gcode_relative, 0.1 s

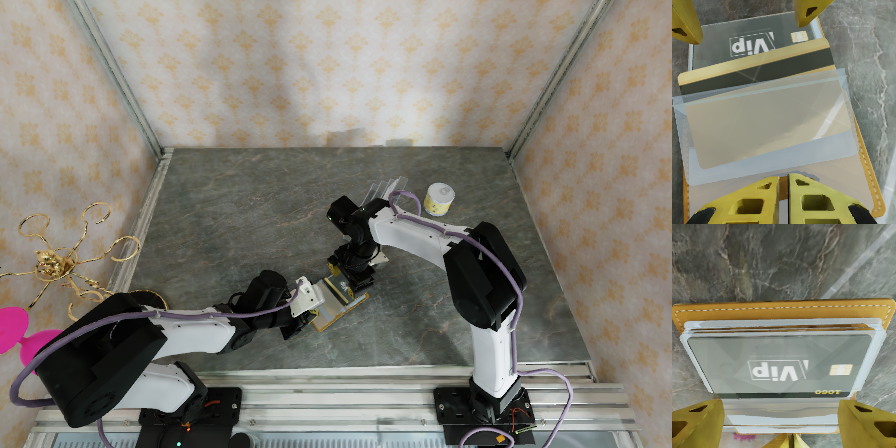R 262 -14 36, -17 24 -96, -82 -57 0, 54. L 204 57 17, 34 -67 -66, -90 -43 -2, 0. Camera -100 21 829, 56 -2 -83, 0 -100 2

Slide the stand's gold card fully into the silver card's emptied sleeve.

T1 G91 G1 X0.0 Y0.0 Z0.4 A0.1 B0.0 C-0.2 S54.3
T2 G91 G1 X0.0 Y0.0 Z0.0 A-0.1 B0.1 C0.0 S0.0
